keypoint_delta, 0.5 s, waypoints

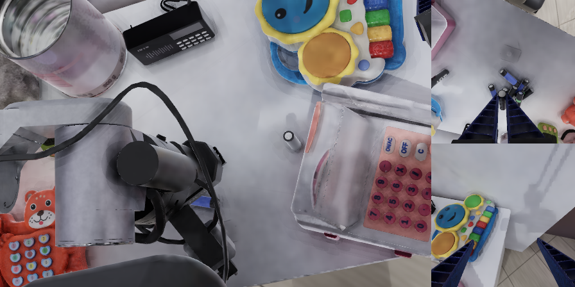R 67 684 359, -33 59 74, 91 0 41, 103. L -265 766 153, 0 100 8, -84 5 -54, 13. Camera 835, -29 92 25, 95 30 0

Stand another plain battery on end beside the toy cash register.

L498508530614479461580476457
